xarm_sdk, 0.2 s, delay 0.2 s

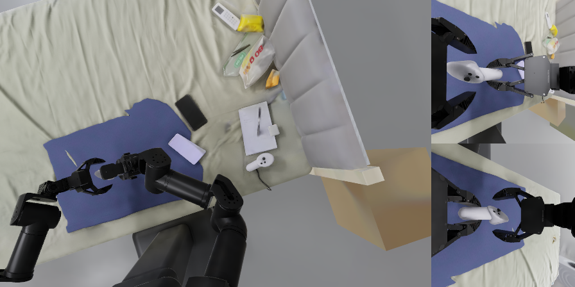R 404 36 118, 0 63 -78, 100 0 0, 35. L 408 82 113, 0 -63 -78, -100 1 0, 94. Camera 331 -357 1195, 5 -1 -100, -32 -95 0
right.set_servo_cartesian([403.7, 36.3, 118.4, 179.8, -39.0, 89.9])
right.set_gripper_position(315)
left.set_servo_cartesian([408.5, 81.7, 112.8, -179.7, -39.0, -90.7])
left.set_gripper_position(850)

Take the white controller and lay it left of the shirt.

right.set_servo_cartesian([403.7, 36.4, 118.4, 179.9, -39.0, 89.9])
right.set_gripper_position(0)
left.set_servo_cartesian([408.8, 81.6, 112.7, -179.4, -38.5, -90.8])
left.set_gripper_position(492)
